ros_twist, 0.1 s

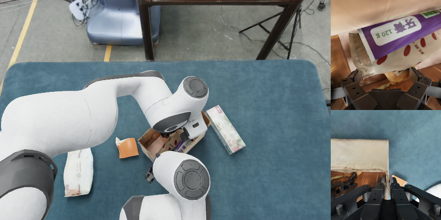R 378 12 150, 25 24 -94, -75 66 -3, 5. L 523 -46 51, -4 11 -99, -55 83 11, 85. Camera 249 -23 888, 39 3 -92, 6 -100 -1

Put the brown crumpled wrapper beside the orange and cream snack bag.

right_twist: {linear: {x: 0.000, y: 0.000, z: 0.000}, angular: {x: 0.00, y: 0.00, z: 0.00}}
right_gripper: {position: 0.000}
left_twist: {linear: {x: -0.003, y: 0.009, z: 0.048}, angular: {x: 0.27, y: 0.18, z: 0.04}}
left_gripper: {position: 0.085}
